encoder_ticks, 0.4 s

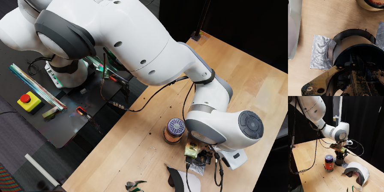R joints 3 45 9 -91 -10 132 -9, 667 116 39, -5 -3 -100, -41 91 -1, 7. Camera 591 -141 795, -30 34 -89, 75 67 0
2077,2561,2151,1008,1932,3555,1945,7

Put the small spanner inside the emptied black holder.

2077,2561,2151,1008,1932,3555,1945,22
